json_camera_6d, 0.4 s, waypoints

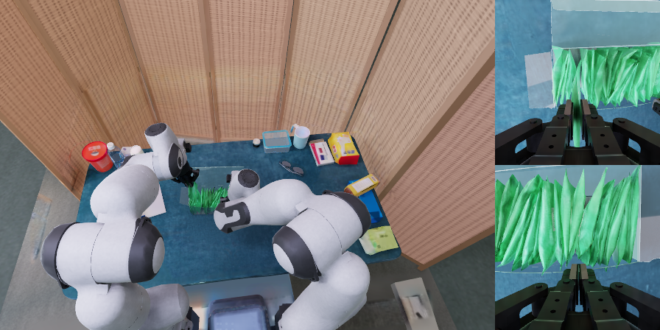R -63 169 1234, -20 39 90, 98 6 19, 1. L -235 73 1176, 15 57 81, 99 -10 -12, 7. Camera 1228, 2 -57 -82
{"right": {"position": [-0.063, 0.169, 1.234], "rotation": [-0.018, -0.920, 0.392, 0.980, 0.062, 0.191], "gripper": 0.001}, "left": {"position": [-0.235, 0.073, 1.176], "rotation": [-0.014, -0.819, 0.574, 0.988, -0.100, -0.119], "gripper": 0.007}}

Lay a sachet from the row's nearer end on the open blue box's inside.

{"right": {"position": [-0.060, 0.175, 1.238], "rotation": [-0.019, -0.915, 0.403, 0.981, 0.061, 0.184], "gripper": 0.000}, "left": {"position": [-0.233, 0.072, 1.178], "rotation": [-0.018, -0.828, 0.561, 0.988, -0.102, -0.119], "gripper": 0.000}}
